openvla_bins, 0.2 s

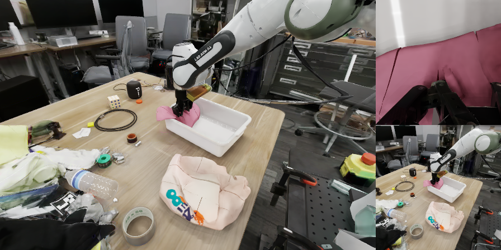R -23 -35 897, -2 82 58, -61 44 -66, 38. Camera 540, 2 -82 -58

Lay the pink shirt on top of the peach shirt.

129 110 115 128 128 128 0
